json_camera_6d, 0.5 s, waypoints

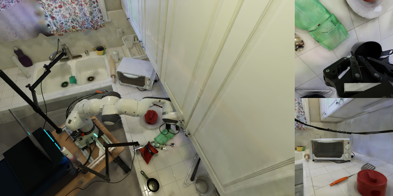R 246 225 1350, 3 37 93, 8 -93 37, 4. Camera 1290, 0 -59 -81
{"arm": {"position": [0.246, 0.225, 1.350], "rotation": [-0.997, -0.062, 0.053, 0.077, -0.927, 0.366], "gripper": 0.004}}

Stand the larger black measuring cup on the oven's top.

{"arm": {"position": [0.150, 0.089, 1.416], "rotation": [-0.781, -0.505, 0.368, 0.606, -0.756, 0.248], "gripper": 0.000}}
